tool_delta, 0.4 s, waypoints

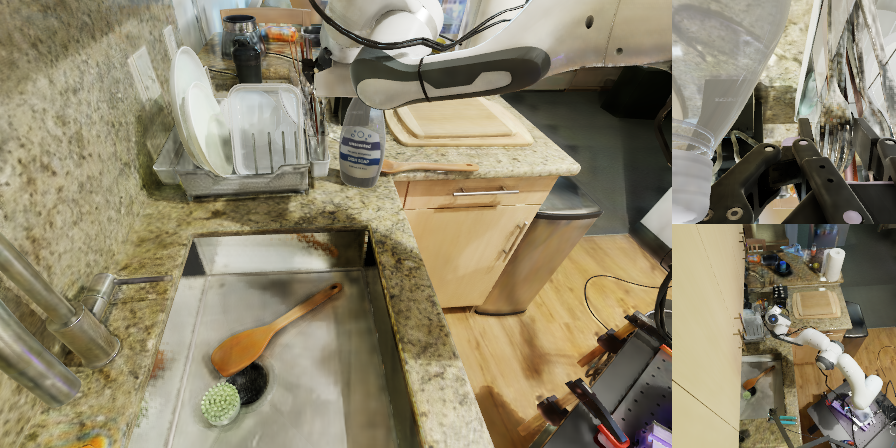R -11 284 770, -18 73 66, -98 -7 -19, 35. Camera 670, 2 68 73, 100 -3 0

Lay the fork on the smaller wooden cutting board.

R504503512497499502499
